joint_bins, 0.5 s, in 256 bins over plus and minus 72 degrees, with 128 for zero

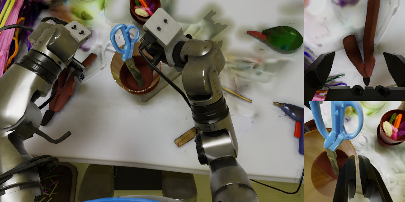R joints -51 -8 7 1 -27 69 68, 346 -31 117, 36 58 -73, 78 -62 -10, 6. L joints -82 35 -72 43 -32 80 -42, 315 167 48, -6 4 -100, -60 -80 0, 81. Camera 147 -2 704, 13 -6 -99, -1 -100 6

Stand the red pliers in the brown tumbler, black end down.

128 128 128 128 128 128 128 0 132 115 125 155 133 111 125 241
